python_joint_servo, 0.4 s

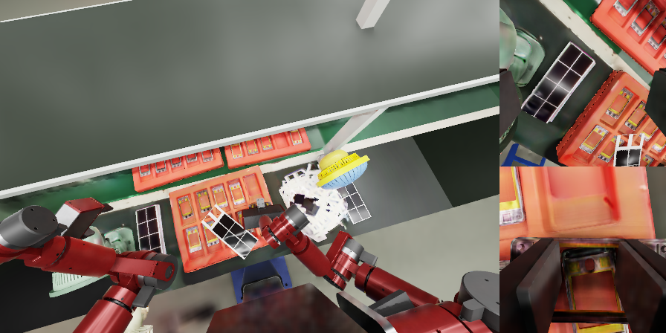R joints 127 -118 -115 -76 -21 102 34, 349 -71 95, 40 -5 -92, -11 -99 0, 32. L joints -138 -113 88 -113 36 142 -23, 419 430 299, 27 1 -96, 64 -75 17, 78. Camera 275 -8 904, 30 -8 -95, -25 -97 0
right.servo_j([2.216, -2.059, -2.008, -1.322, -0.367, 1.777, 0.595])
right.gripper.move(0.032)
left.servo_j([-2.408, -1.980, 1.544, -1.980, 0.636, 2.478, -0.396])
left.gripper.move(0.078)

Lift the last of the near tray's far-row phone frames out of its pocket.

right.servo_j([2.210, -2.064, -2.017, -1.325, -0.385, 1.779, 0.631])
right.gripper.move(0.038)
